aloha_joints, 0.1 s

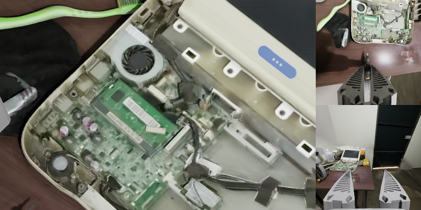R joints -143 4 9 -168 4 -24 7, 361 -263 213, 94 0 -34, 1 -100 3, 119. L joints -53 -25 -174 -88 162 34 -16, 492 85 43, 4 -14 -99, -7 -99 14, 20. Camera 447 -143 804, 30 23 -93, 60 -80 -1
[-0.929, -0.438, -3.040, -1.530, 2.827, 0.595, -0.271, 0.17, -2.501, 0.063, 0.163, -2.924, 0.067, -0.413, 0.114, 0.99]

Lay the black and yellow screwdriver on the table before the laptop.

[-0.928, -0.438, -3.041, -1.528, 2.827, 0.592, -0.273, 0.10, -2.501, 0.063, 0.163, -2.924, 0.067, -0.413, 0.114, 0.99]
